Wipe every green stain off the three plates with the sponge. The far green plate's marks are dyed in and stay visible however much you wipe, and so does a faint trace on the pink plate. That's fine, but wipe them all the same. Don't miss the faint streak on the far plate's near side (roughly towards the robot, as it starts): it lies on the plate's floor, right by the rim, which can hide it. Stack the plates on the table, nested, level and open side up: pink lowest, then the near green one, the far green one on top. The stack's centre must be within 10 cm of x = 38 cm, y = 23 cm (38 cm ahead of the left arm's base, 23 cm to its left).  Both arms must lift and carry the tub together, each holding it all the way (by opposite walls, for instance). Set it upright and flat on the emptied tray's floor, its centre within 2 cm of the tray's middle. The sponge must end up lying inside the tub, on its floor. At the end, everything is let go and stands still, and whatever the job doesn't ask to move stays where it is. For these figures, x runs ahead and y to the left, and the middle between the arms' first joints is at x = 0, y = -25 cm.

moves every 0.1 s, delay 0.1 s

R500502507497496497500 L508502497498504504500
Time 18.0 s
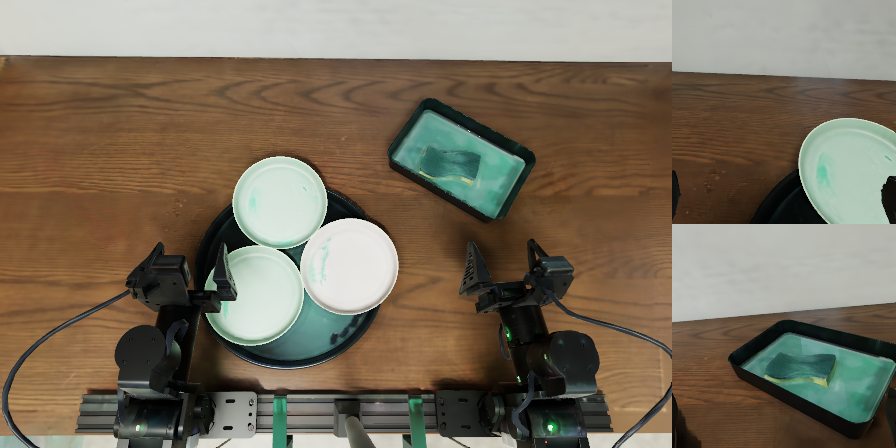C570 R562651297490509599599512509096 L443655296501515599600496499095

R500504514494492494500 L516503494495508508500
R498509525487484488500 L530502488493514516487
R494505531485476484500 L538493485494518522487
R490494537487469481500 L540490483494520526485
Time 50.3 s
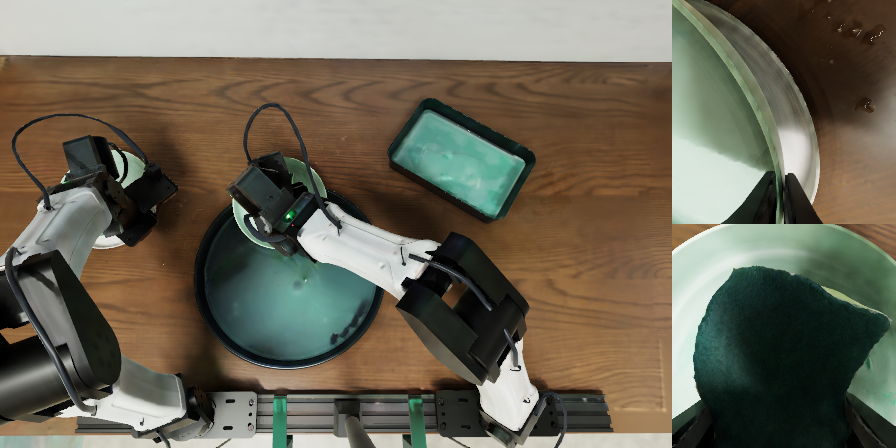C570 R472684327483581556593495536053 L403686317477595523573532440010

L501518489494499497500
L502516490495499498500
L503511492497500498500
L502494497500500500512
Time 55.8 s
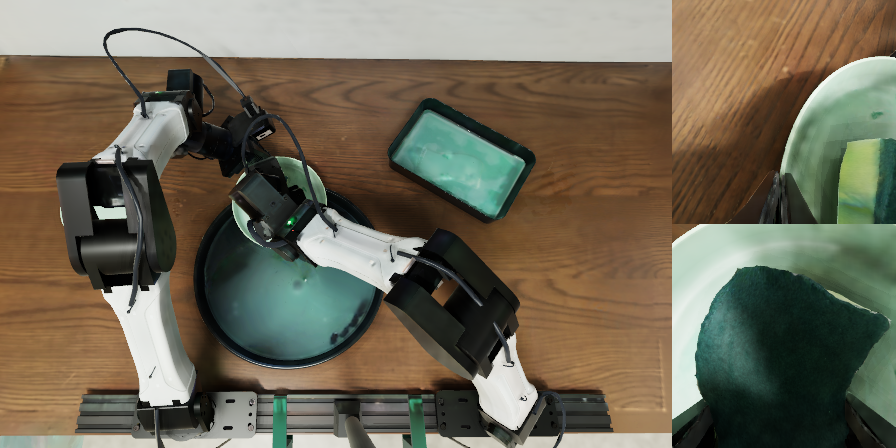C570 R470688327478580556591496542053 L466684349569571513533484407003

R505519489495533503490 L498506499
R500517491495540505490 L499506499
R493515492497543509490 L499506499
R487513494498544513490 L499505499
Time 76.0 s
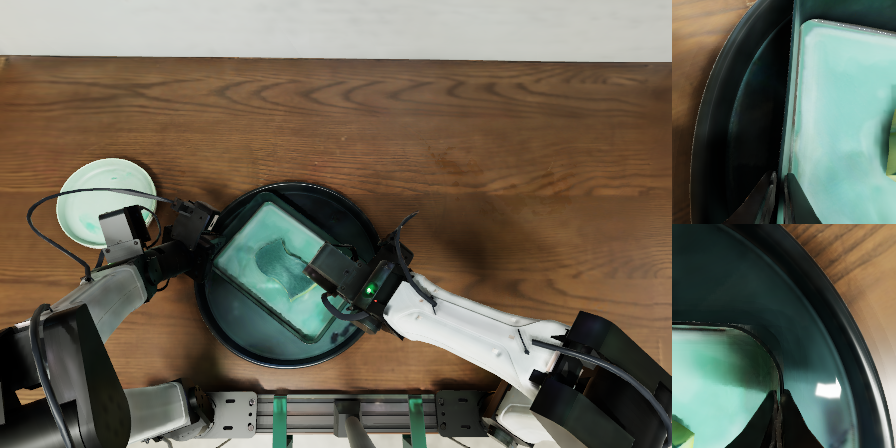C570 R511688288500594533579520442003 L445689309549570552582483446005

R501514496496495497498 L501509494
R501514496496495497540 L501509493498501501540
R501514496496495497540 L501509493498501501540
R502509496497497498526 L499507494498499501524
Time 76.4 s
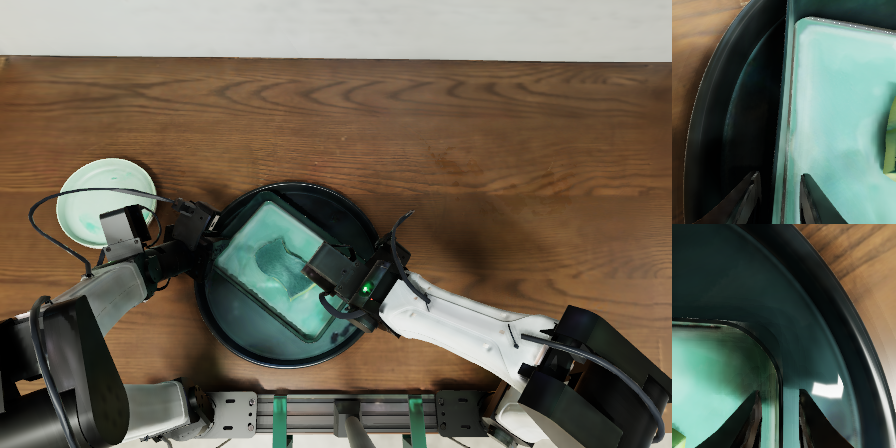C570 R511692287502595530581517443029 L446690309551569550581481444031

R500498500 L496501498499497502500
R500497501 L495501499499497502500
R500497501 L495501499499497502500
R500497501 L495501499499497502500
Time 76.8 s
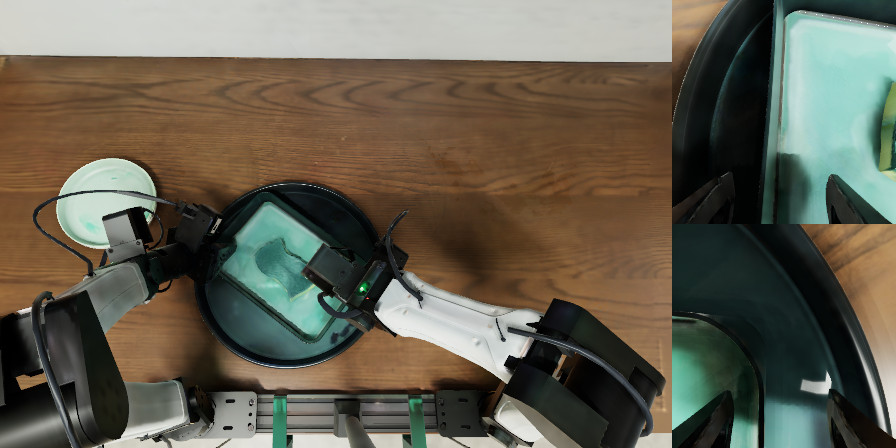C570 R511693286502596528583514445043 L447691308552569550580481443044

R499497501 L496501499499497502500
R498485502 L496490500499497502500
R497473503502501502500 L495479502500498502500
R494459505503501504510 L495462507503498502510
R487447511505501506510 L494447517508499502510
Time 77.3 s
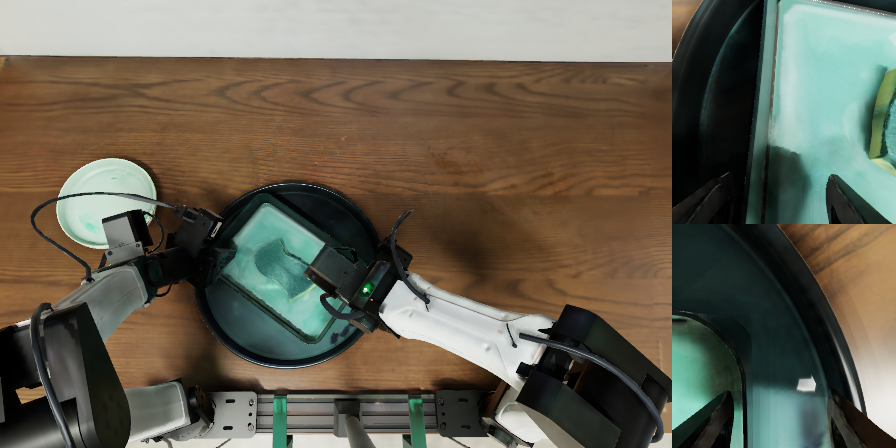C570 R513690285503596527583513445046 L447691304551573546581478446046

R494441505504501506508 L492432518512500502509
R503440497503501504500 L491426511512500501500
R514448489502501503500 L491432498510500500500
R518454485502501502500 L489438491510500500500
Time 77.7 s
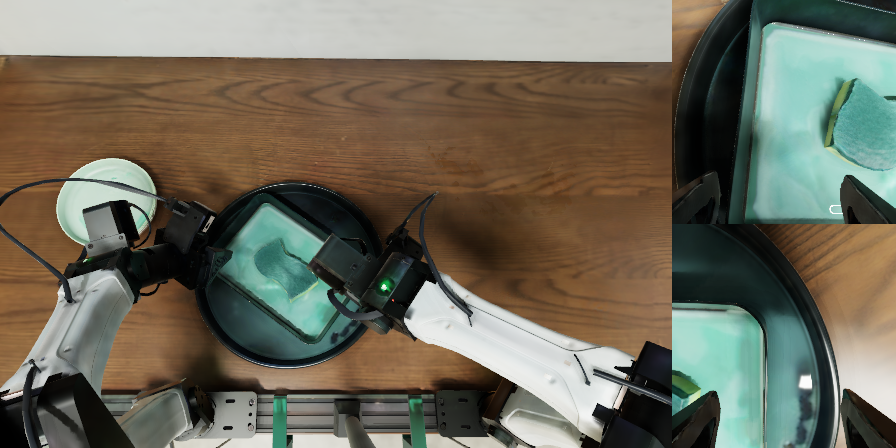C570 R515674284502596528583514445056 L446677301549575544582477447057

R516466487 L491449493510501500500
R510473493502501502500 L493456499511502500500
R502483499502501502500 L495465507511502500500
R498488501 L496470511511502499500
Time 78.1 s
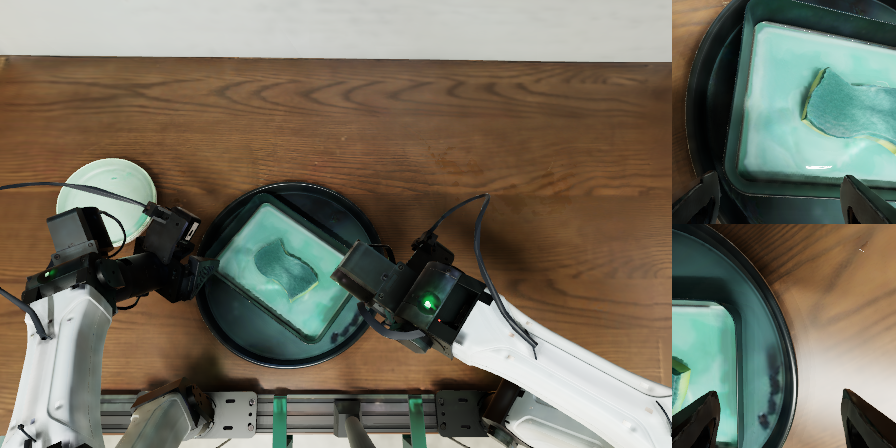C570 R522665279502596528582514445056 L444668295549576543582477448057

R495490503 L498474513511501499500
R495491503 L498474513510501499500
R495491503 L499475512509500498500
R495491503 L498475512509500498500
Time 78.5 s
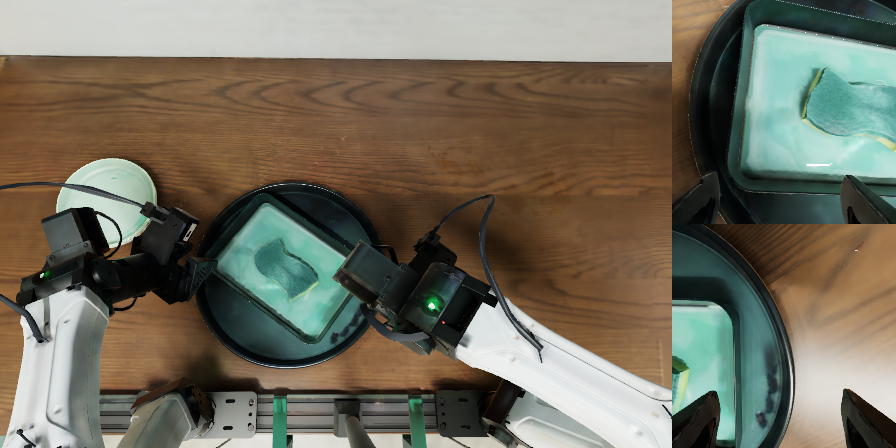C570 R522664278502596528582514445056 L444667295549575544582478446057

R496493503 L499480510508500499500
R498496502 L500488506505500499500
R499498501 L500494503
L499497502
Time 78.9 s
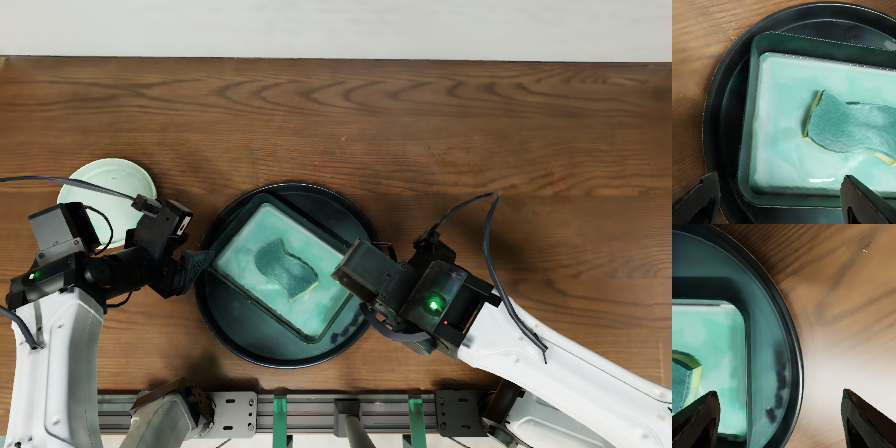C570 R521662279501596529582516445056 L443662297550571549581481445057

L499499501
hold
hold
hold
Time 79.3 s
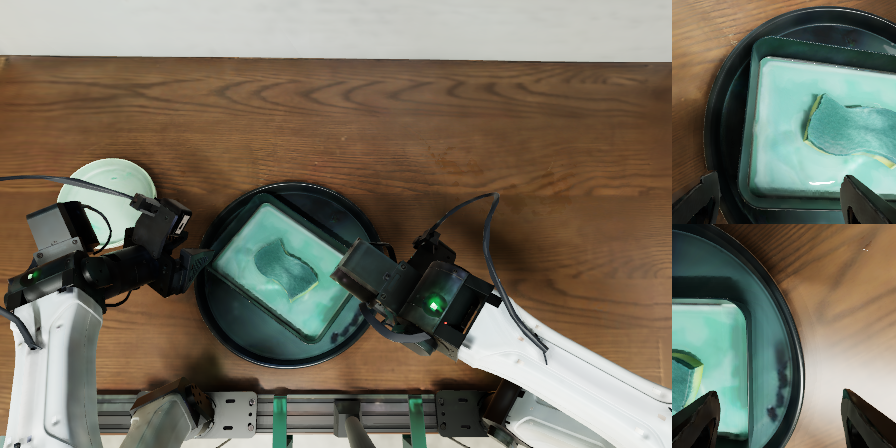C570 R521662279501596530582517445056 L443661298550571550581481445057

hold
hold
hold
hold
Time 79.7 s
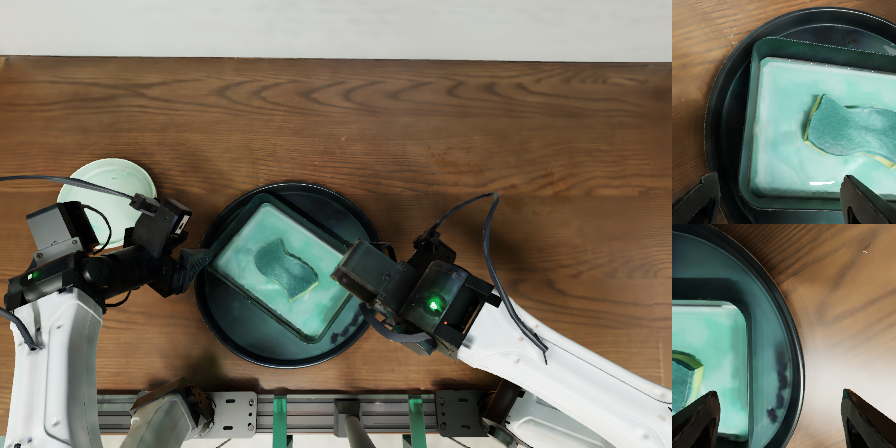C570 R521662279501595530582516445056 L443661298550571550581481445057

hold
hold
hold
hold
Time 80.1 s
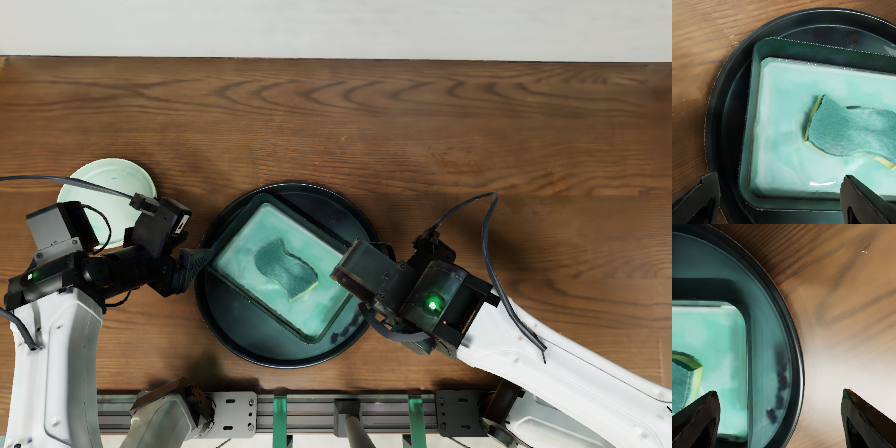C570 R521662279501595530582516445056 L443661298550571550581481445057

hold
hold
hold
hold
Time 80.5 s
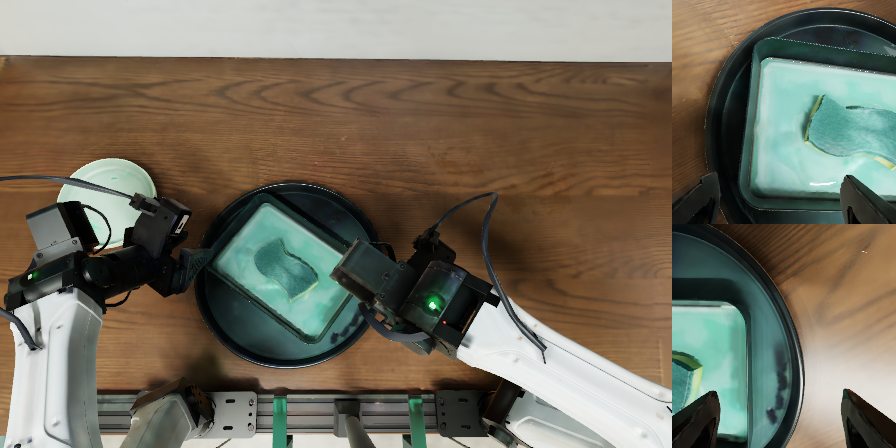C570 R521662279501595530582516445056 L443661298550571550581481445057

done
